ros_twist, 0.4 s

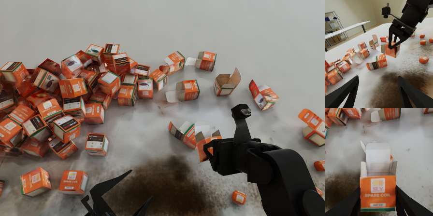R 535 -66 118, 52 31 -79, 19 -95 -25, 47. L 441 117 162, 69 -71 -14, -72 -64 -25, 62. Camera 361 88 579, 53 -5 -84, -4 -100 4

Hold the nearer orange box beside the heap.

right_twist: {linear: {x: -0.045, y: 0.067, z: 0.068}, angular: {x: 0.90, y: -0.56, z: 0.91}}
right_gripper: {position: 0.041}
left_twist: {linear: {x: 0.033, y: -0.033, z: 0.041}, angular: {x: -0.61, y: 0.80, z: -0.94}}
left_gripper: {position: 0.062}
